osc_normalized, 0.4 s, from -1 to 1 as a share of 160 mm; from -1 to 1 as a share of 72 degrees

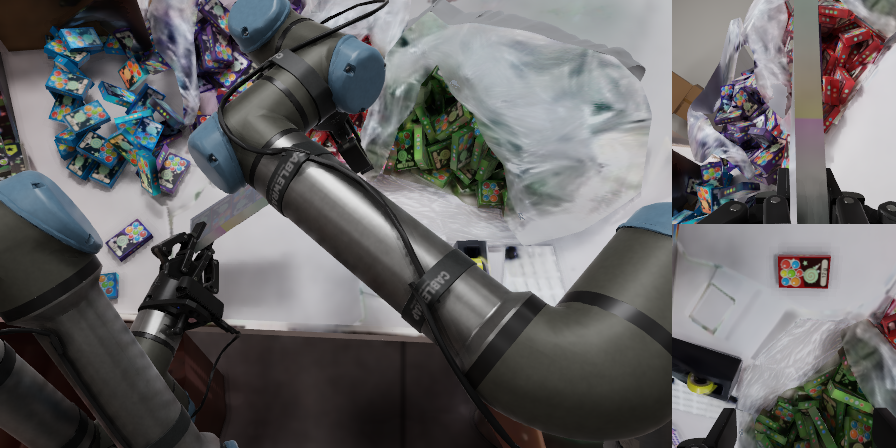R 583 -24 250, 1 -39 -92, 95 29 -11, 88. L 499 238 123, 94 -27 -22, -34 -56 -76, 23. Camera 81 22 1023, 43 -1 -90, -2 -100 0

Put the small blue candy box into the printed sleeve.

[-0.033, -0.400, 0.118, 0.202, 0.009, 0.007, -1.00, 0.048, -0.002, -0.056, -0.044, 0.228, -0.091, 1.00]
